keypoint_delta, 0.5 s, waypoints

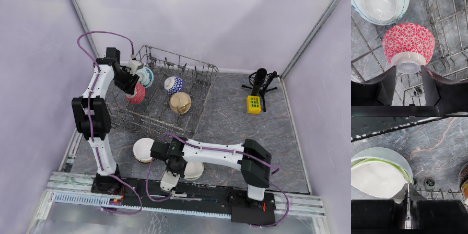R 28 863 273, 2 100 -1, -95 2 31, 3. L -224 798 634, 34 87 35, 72 0 -69, 48. Camera 940, 1 86 51, 100 -1 0

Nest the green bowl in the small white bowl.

R499461501494500502503499499 L500500500468501530532500470
